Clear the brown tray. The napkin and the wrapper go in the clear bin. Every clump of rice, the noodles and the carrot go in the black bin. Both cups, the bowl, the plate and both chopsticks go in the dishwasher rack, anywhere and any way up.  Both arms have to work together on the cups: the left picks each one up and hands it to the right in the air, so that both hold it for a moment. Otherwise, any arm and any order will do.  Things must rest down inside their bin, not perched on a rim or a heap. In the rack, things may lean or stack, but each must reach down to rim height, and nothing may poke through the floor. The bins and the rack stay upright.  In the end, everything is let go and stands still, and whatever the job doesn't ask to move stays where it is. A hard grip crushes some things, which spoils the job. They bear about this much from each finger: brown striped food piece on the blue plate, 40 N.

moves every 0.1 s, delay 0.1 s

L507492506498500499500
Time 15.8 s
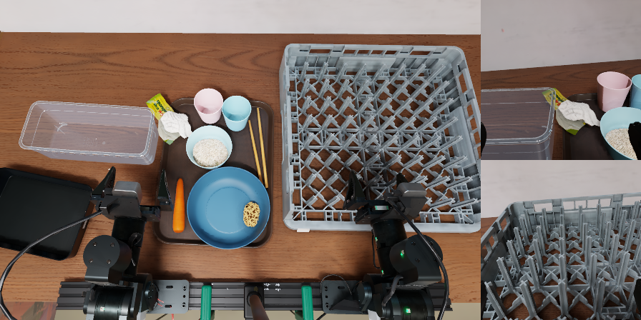C570 R573655299500516599600509499097 L450649299503508600600507497096

L515485512496500498500
L533489528485501500485
L544489540479501501485
L551497548473500504481
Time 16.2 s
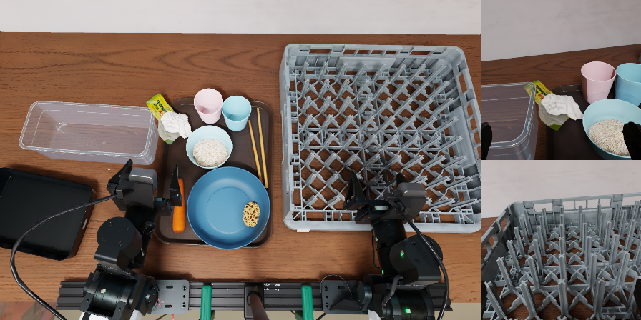C570 R573655299499516599600509499097 L462652306510528595599509487082

L553500550472500505488
L560497550472503505482
L568494550473505503487
L572493550474506505482
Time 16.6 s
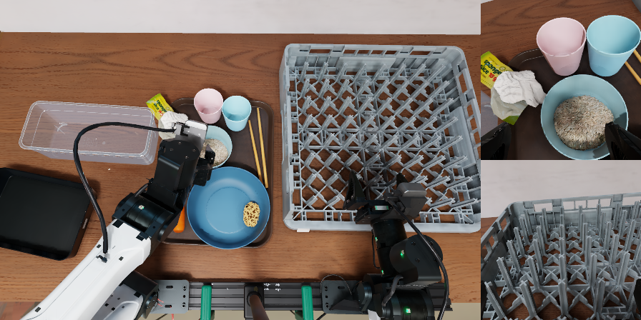C570 R573655299499516599600509499097 L480660321507568573596515477058

L574493551475507506488
L571500550477508508484
L567507548479509509489
L545512541487506505494
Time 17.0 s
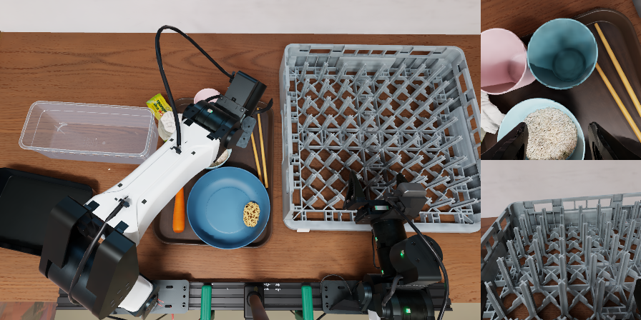C570 R573655299499516599600509499097 L500663336499590543591519464036

L525514535495503500500
L508510518498501499500
L503508508
L501503506
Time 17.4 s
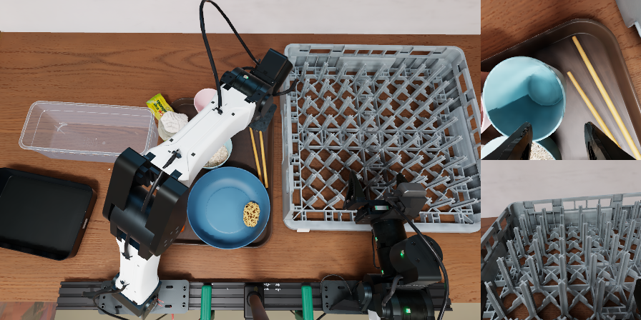C570 R573655299499516599600509499097 L506669341498593538590519460035

L500502505
L499503504
L499503504
L498503504
L499503504
L499503504
L498503504
L498503504
L499503504
L499503504
L498503504
L499503504
L499503504
L498503504
L499503504
L499503504
L499503504
L499503504
L499503504
L498503503
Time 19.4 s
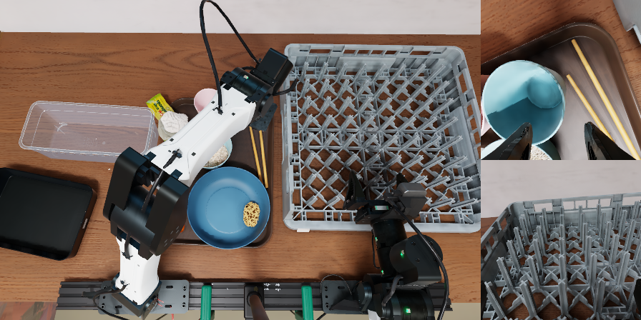C570 R573655299499516599600509499097 L506669342498592539590518460035

L499503502
L499503501
L500503500
L500503500
L500512504
L501521507
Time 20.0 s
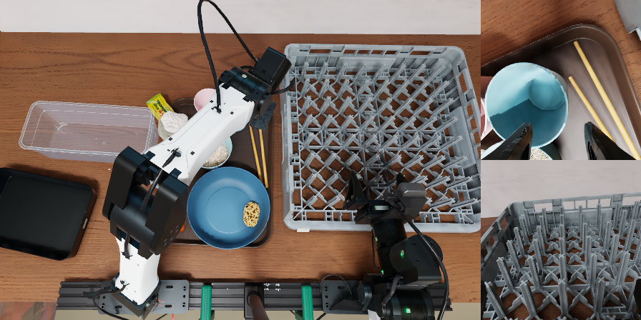C570 R573655299499516599600509499097 L507669343499592540590518460035

L500531507
L498535506497500502500
L498528505497500502500
L498521505
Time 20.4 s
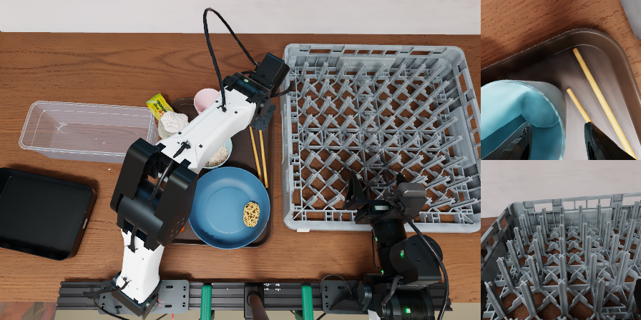C570 R573655299499516599600509499097 L507679346498592538590518460035

L499511503
L499506502
L499503500499500500465
L500503500499500500465
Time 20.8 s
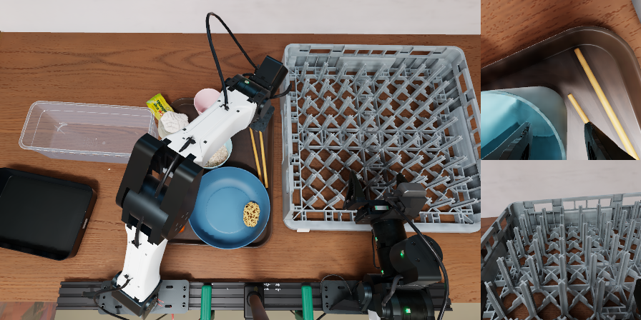C570 R573655299499516599600509499097 L506681347498592538590518460010

L500503500500500500490
L499502500500500500494
L499502500500500500494
L499502500500500500494
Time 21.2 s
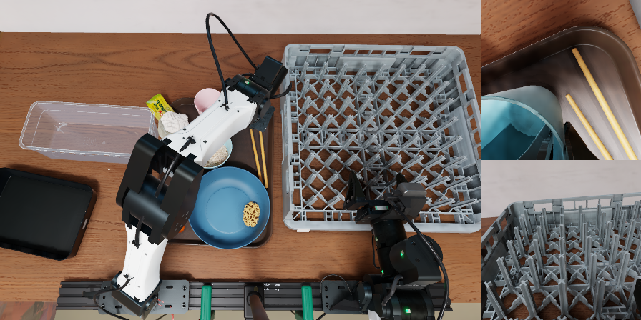C570 R573655299499516599600509499097 L507681347499593538590517460007

R490490506500495507500 L501474503503500498494
R481479512499490514500 L502446505506500497494
R469478527492484529500 L501419503505498492494
R462473539489481542500 L504394506508496486494
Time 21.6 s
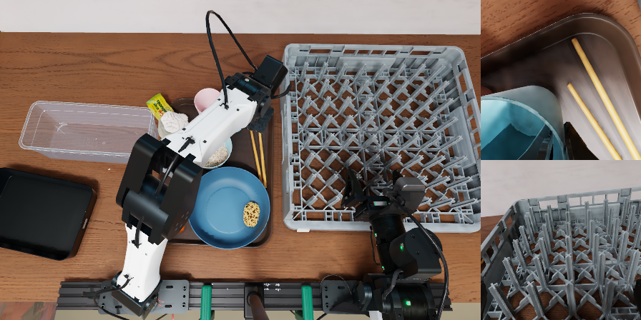C570 R569653303491520598598519505097 L506677345497594533590517459007

R453476546484477552500 L504398502503493467494
R448480546480474558500 L503414496498490451494
R441478544479471560494 L503436489491490441494
R436476541478469561494 L507453481485493437494
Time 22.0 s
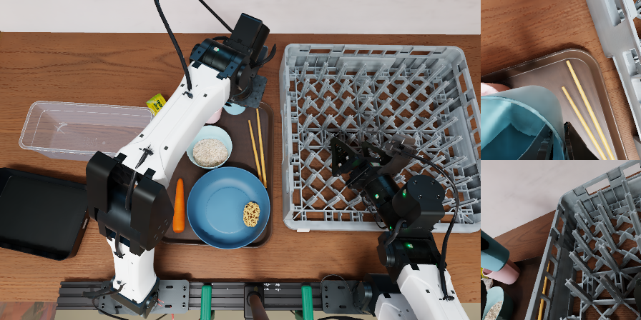C570 R555651320459525587573567515095 L503652348528589537594484469007

R437477538477469560495 L514462474482496434494
R440480536475469559500 L517461470480498432494
R452486526476473548500 L516455467480498432494
R463491517476478537500 L514450465478500432494
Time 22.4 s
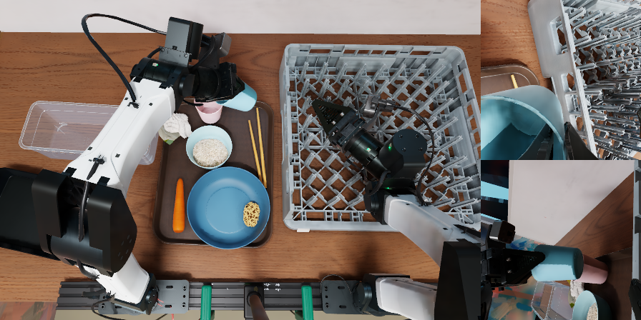C570 R538646335428504569520597515090 L503646348574556537565427479007

R480497506481488523500 L511463465475502445494
R491502501486495513500 L507482466470505458494
R497501500492499507500 L505496475474505476494
R497499500497499504500 L503501485480505488494
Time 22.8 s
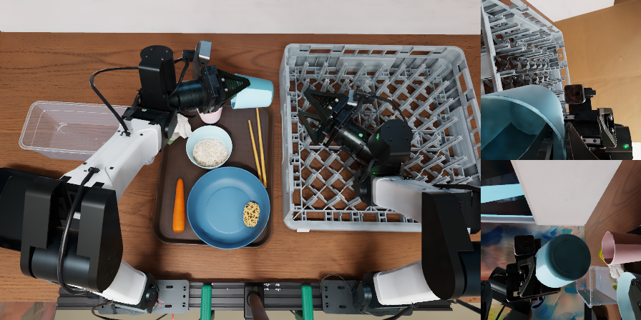C570 R534647336422502563501600499090 L505638342593518533522403490007

R497499500 L502500492488503495494
R497500500 L501498495494502497494
R497500500 L501498497497502498494
R497500500 L501498497498502498494
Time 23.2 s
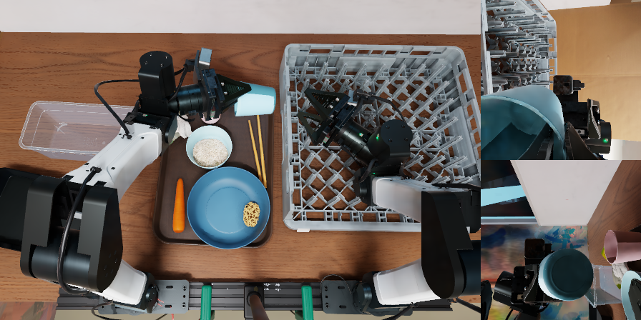C570 R534647336422501563500600498090 L506639341594517530518402498007

R498500500 L500498497
L500499497
L500499498
L500500498
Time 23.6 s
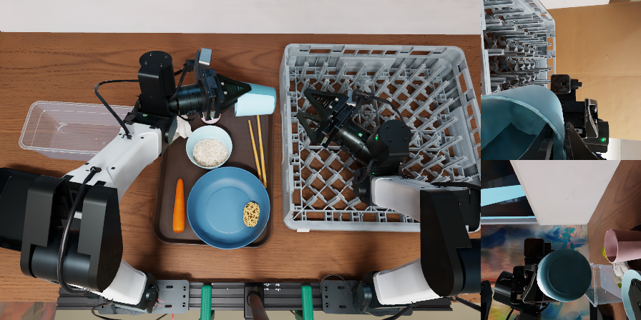C570 R534647336422501562499600498090 L506638340594516530518402498007

L500499498
L500499498
L500499498
L500499498
L500499498
L500499498
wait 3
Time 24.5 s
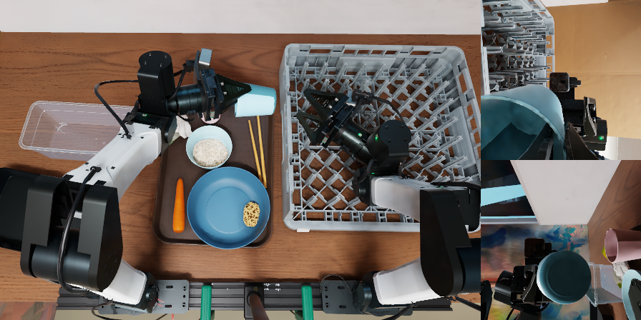C570 R534647336422501562499600498090 L506638340594516529517401499007

hold
R490493505502499501500
R481487511505499503500
R468488514504499505500
R463494517502500507500
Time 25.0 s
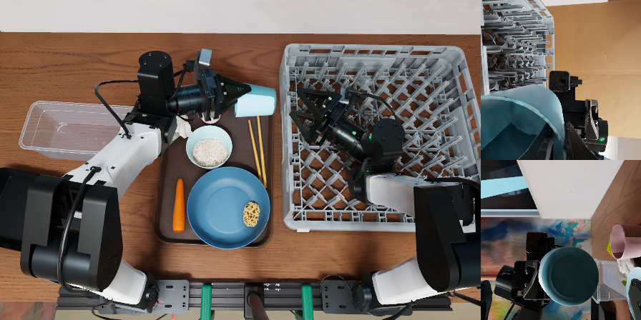C570 R527645337418497558497600502090 L506638340594516529517401499007

R465498516500501507500
R470499516499503507500
R480498514499505504500
R486498513500506501500
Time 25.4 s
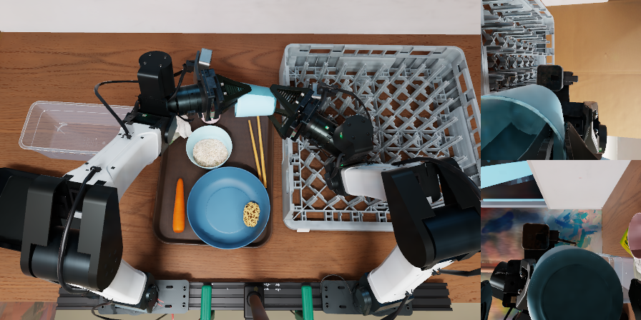C570 R513646339416492554492600501090 L506638340594516529517401499007

R496502508498506500500
R503507504496505501500
R506506503497505501460
R505506503497504500460
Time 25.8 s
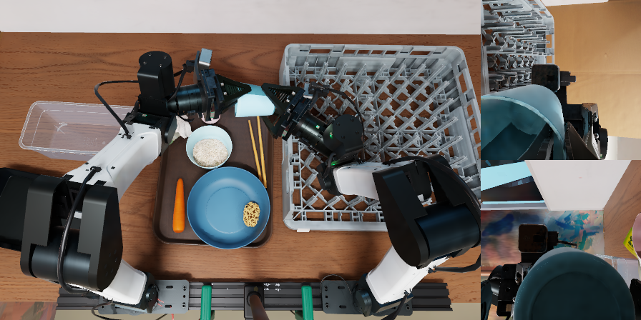C570 R511647339417493556491600499069 L506638340595515528516401498007

R505504503498504500477
R505501503499504500483
R505501503499504500483
R505501503499504500483
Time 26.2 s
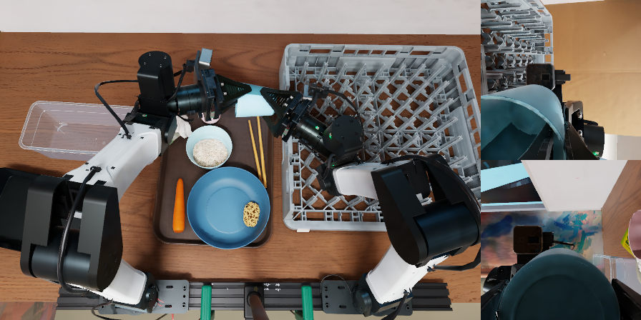C570 R511648339417494556491600498065 L506638340595515528516401499007

R505501503499504500490
R505501503499504500490
R505500503500504500490
R505500503500504500490
R505500503500504500490 L500500501500499501524
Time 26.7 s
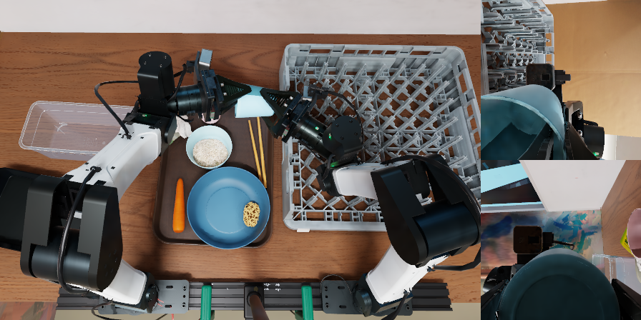C570 R511648339417494556491600497065 L506638340595516528517401500007

R505500503500504500490 L500500501500499501524
R505499503 L491482500505500500516
R503498500 L482464500510501499500
R515490497503499500490 L471473506514495515500
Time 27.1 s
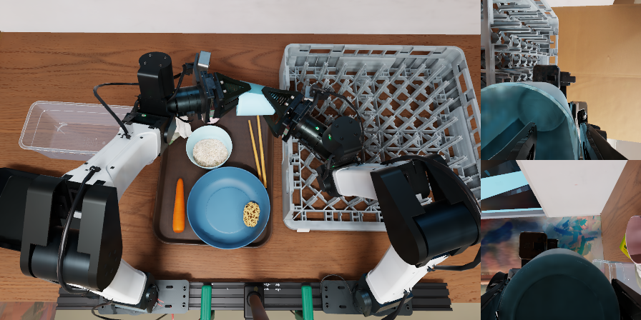C570 R512649340420494559491600497065 L503641341593519530518402505029

R527482494506498500490 L466481511518491530500
R550476500508498490490 L479500517525494545500
R566471506510498480490 L490520524528498555500
R573469507512496465490 L493525525526503560500
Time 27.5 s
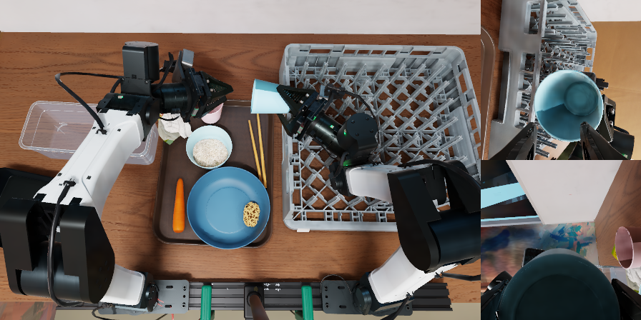C570 R528650343423506563498599489065 L494644341577552537553415508029

R571463508516493454490 L495527523522507563500
R573465513520490445490 L489525523518510563500
R577473522522488440490 L486520523515513563500
R582480527521487436490 L486521524512516561505
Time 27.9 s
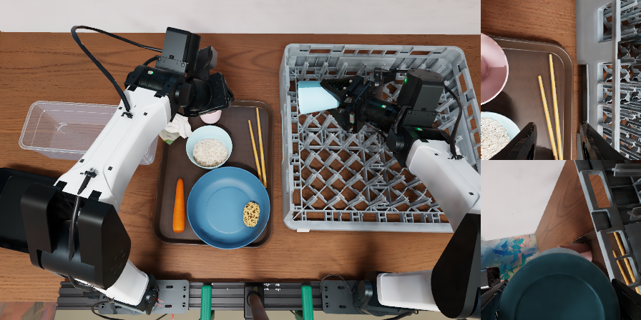C570 R553648344433548557542588476065 L493656343537586536593463493029

R588485531518488434490 L486523525510517560505
R591489531514490433490 L489522526509513545500
R593489529509492434490 L492518527509509531500
R590495527506494439490 L491512517505505516500
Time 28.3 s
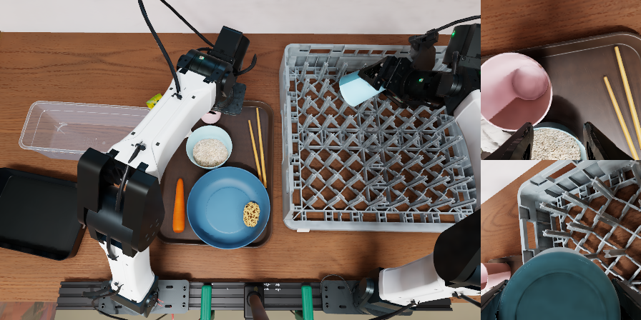C570 R579645352468575557588547488065 L490667348497594535597512477034

R587500525503497443490 L492509508502503507500
R556519513499497460490 L498503504
R528533505497496476490 L500503502
R510528499496497489490 L500502502
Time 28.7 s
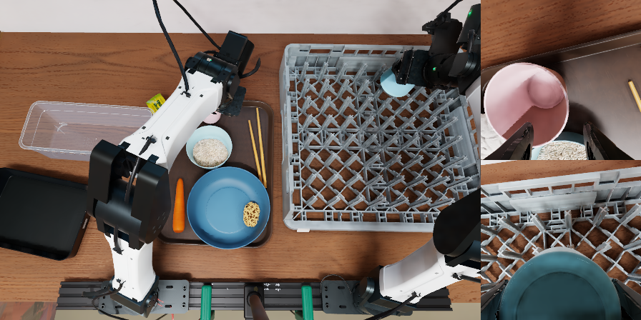C570 R598649359502580560600503492065 L489669349493593537595518474034

R503521496495499497490 L500502502
R501508499 L500502502
R499504501 L500502502
R498504501 L500502502
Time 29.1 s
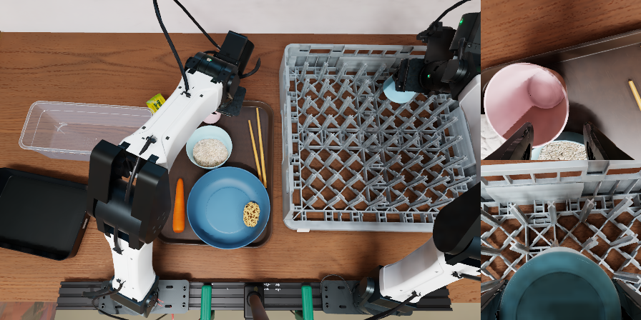C570 R600653358505582557600500491065 L489669350493593537595518474034

R498504501 L500502501
R497504501 L499502500
R497504501 L500502500
R497504501
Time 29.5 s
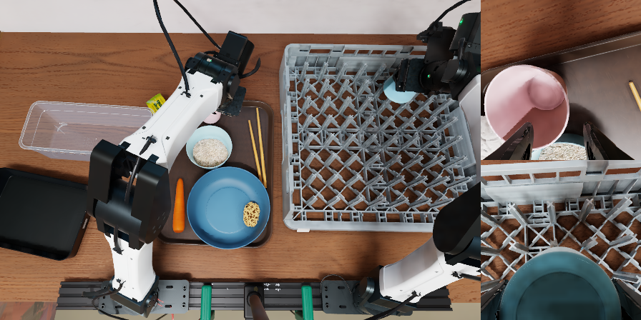C570 R600653358505582557600500491065 L489669350493593537595518474034

R497504501
R497504501
R497504501
R497503501
R498502500
R498501500
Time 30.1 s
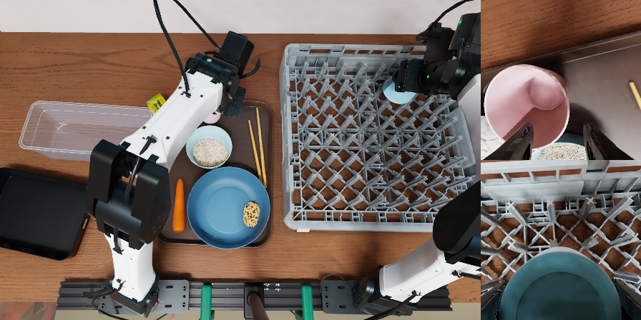C570 R600654358505583556600499491065 L489669350493593537595518474034

R498500500
R498500500
R498500500
R498500500
R498500500
R498500500
R498500500
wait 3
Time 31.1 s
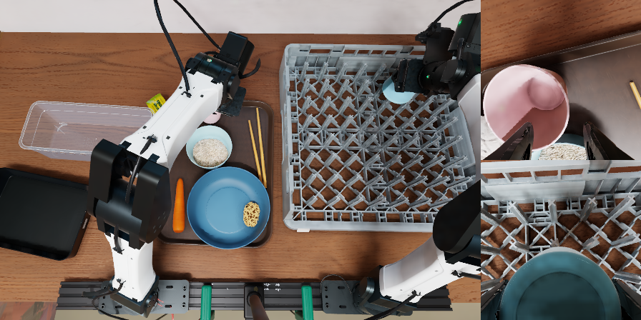C570 R600654358504583556600500492065 L489669350493593537595518474034

hold
hold
R498499498503500499490 L500505502
R496498497505500499490 L500510503
R496522497502500500490 L500519504
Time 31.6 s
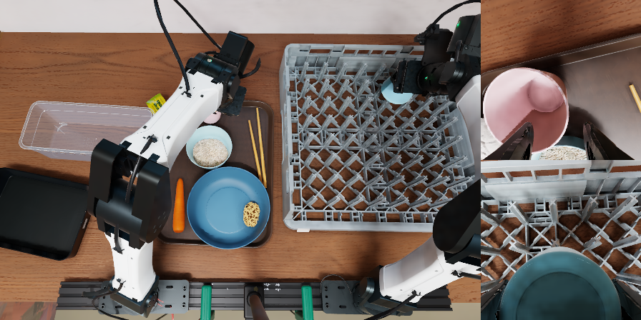C570 R599658357504583556600500493065 L489670351493592539595518474034

R498539499500501500490 L499527504
R499543499 L497526503
R499544499 L496521501
R500536499 L496514501
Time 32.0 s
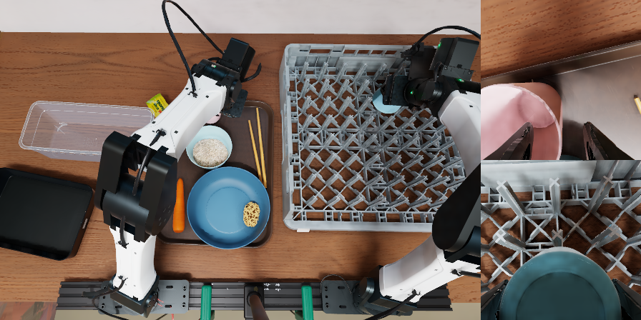C570 R598671357504582557600500493065 L490677353493592538595518474034

R500525499 L497511502
R501511500 L497508500
R501503501 L496507498
R501500502501501500514 L497504498498500500466
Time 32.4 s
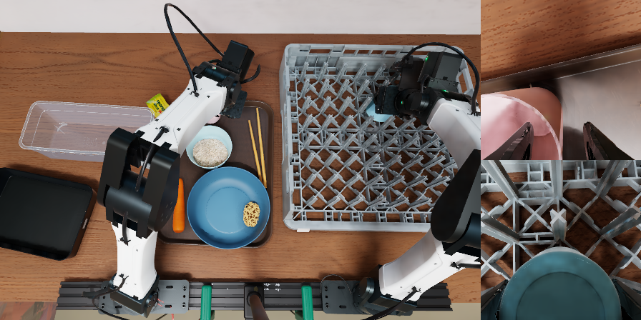C570 R598677357503583556600500493065 L489679354493592538595518474034

R502500502501501500510 L497503498498500500466
R501500501500501500507 L498503498499500500490
L498503498499500500495
L498503498499500500495
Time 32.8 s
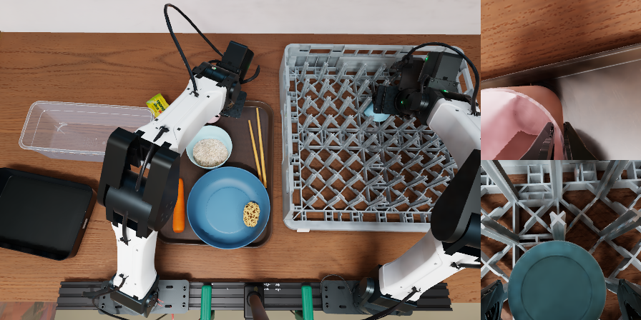C570 R598677357504583556600500493075 L489679354493592538595518474006

L498503498499500500495
R502473504504501499500 L499475501502500498495
R503445507507501498500 L500448503505500497495
R492418505510500505500 L501421501506498493495
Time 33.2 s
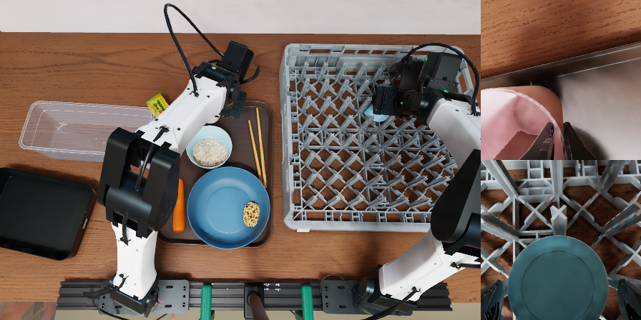C570 R598677355503585552600501493075 L488679352491593534595519474006

R481394506514498511500 L505397504508497487495
R455410495514498529500 L513401496505496468495
R433439485512498545500 L521415489501494450495
R416465474507497559506 L526437479495495439495
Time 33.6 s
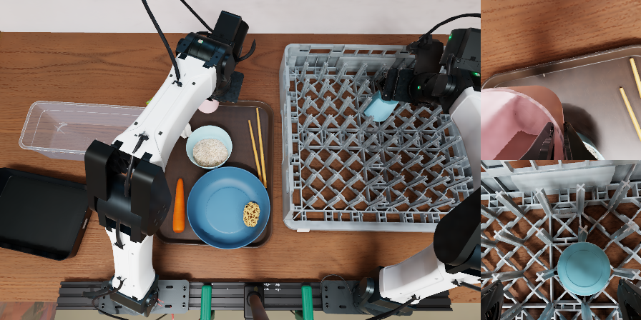C570 R588653354485578561598522496075 L489656352508593536598500479006

R407477468503496566506 L534451473491497433495
R404475465501495569507 L540460465488501430495
R403469461499494570500 L542459461486503429495
R406478458492493570505 L540454458484504429495
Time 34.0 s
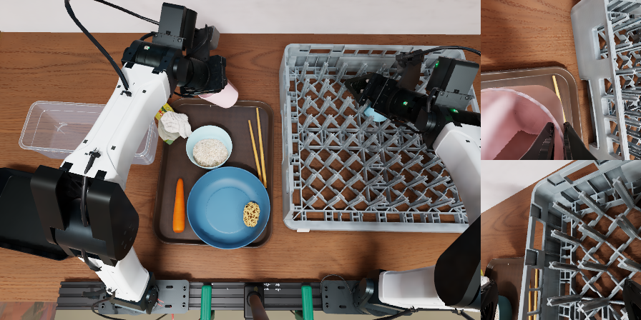C570 R560649347442545568567574509083 L495648351560570539579441485006

R411494456483491570500 L537450455482505429495
R435505464475493559500 L533464454478507443495
R456511477472497548500 L528486454470511457495
R479513490473501531500 L515496468474509475496
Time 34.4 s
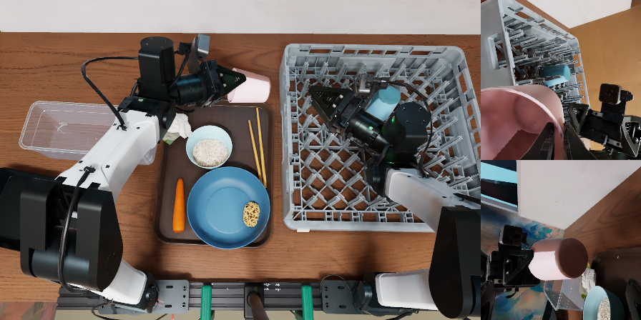C570 R535645336420502559514598516086 L504638345590522537529406484005

R496507500480504518500 L504499480480506487496
R505499505489505509500 L501500487487505494496
R505498505495504505500 L503498490494505496496
R504499504497504503500 L502497491497504497496
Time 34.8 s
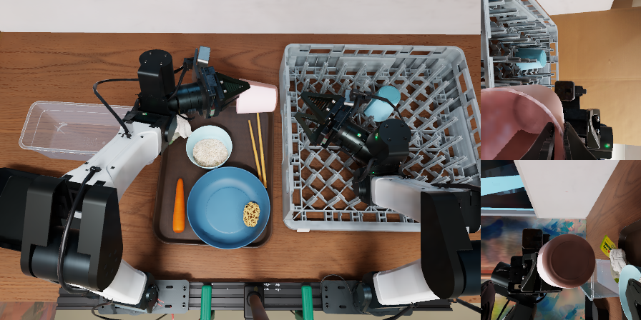C570 R532647335419501559501600499086 L505638342593518532519402498005

R504499504498504502500 L502498492498504498496
R504499504499504501500 L502498492498504498496
R504499504499503501500 L502498492498504499496
R504499504500503501500 L502498492498504499496
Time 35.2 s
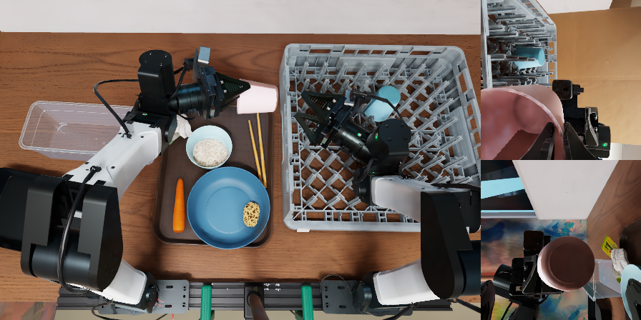C570 R533647335420501560500600498086 L505638342593517532519402499005

R503499503500503501500 L502498492499504499496
R503499503500503501500 L502496493500504498496
R503498503500503501500 L502496493500504498496
R503499503500503501500 L502497493499504499496
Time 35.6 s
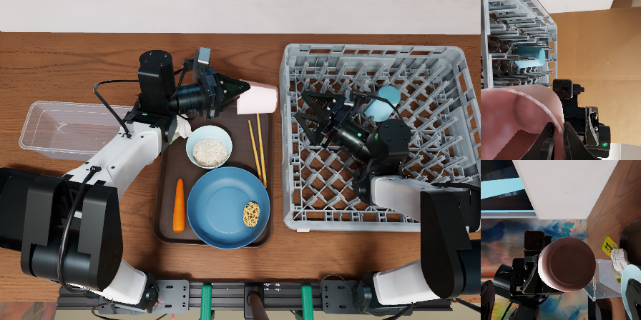C570 R533647335420501560500600498086 L505638342593517532518402499005

R503499503499503501500 L502498492498504499496
R503499503499503501500 L502498493499504499496
R503499503499503501500 L502496493500504498496
R503499503500503501500 L502496493500504498496
